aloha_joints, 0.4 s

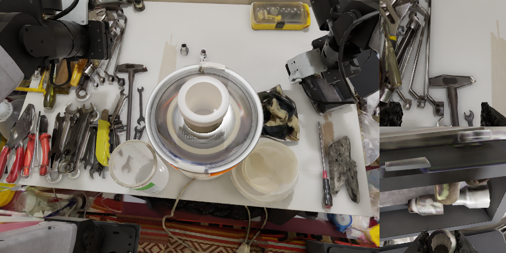R joints 20 121 97 -56 23 -91, 442 -222 73, 28 -32 -90, 93 34 17, 20. L joints 0 86 71 -36 0 0, 406 309 186, 62 -1 -78, 0 -100 0, 56. Camera 86 67 600, 32 7 -94, 9 -100 -4
[-0.003, 1.500, 1.240, -0.633, -0.001, -0.007, 0.59, 0.346, 2.119, 1.702, -0.974, 0.404, -1.590, 0.21]

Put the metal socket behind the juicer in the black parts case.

[-0.003, 1.500, 1.240, -0.633, -0.001, -0.007, 0.60, 0.336, 2.161, 1.647, -0.922, 0.365, -1.593, 0.15]
